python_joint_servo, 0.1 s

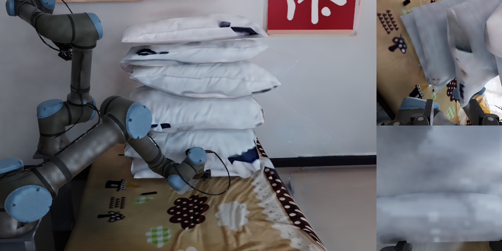R joints -52 -158 -75 -6 121 -39, 655 214 19, 4 70 -71, 100 -7 0, 88. L joints 34 -72 -99 -142 70 68, 99 571 528, 67 -32 -67, 61 -29 74, 46. Camera 487 -1535 950, 7 93 -35, 100 -8 0
right.servo_j([-0.901, -2.758, -1.301, -0.103, 2.116, -0.688])
right.gripper.move(0.088)
left.servo_j([0.601, -1.262, -1.723, -2.483, 1.217, 1.193])
left.gripper.move(0.046)

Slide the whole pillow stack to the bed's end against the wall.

right.servo_j([-0.881, -2.771, -1.266, -0.112, 2.109, -0.669])
